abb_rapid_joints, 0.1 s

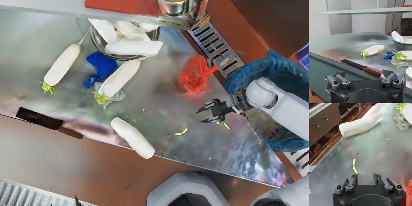R joints -149 6 108 112 44 -21 -60, 367 -286 100, 24 59 -77, 93 -36 2, 37. L joints 100 -63 -73 -136 -41 34 22, 412 321 187, 92 -27 -27, -28 -96 1, 90. Camera 323 -23 1260, 17 -12 -98, -59 -81 0
T_ROB_R: MoveAbsJ [-149.1,6.1,108.4,112.3,44.4,-20.7,-60.1], vmax, fine, tool0;
T_ROB_R: g_MoveTo 36.9;
T_ROB_L: MoveAbsJ [100.4,-62.7,-72.5,-136.2,-40.7,33.9,22.0], vmax, fine, tool0;
T_ROB_L: g_MoveTo 89.8;

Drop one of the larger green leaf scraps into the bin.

T_ROB_R: MoveAbsJ [-151.0,-0.8,106.6,112.8,40.8,-18.9,-60.5], vmax, fine, tool0;
T_ROB_R: g_MoveTo 36.2;
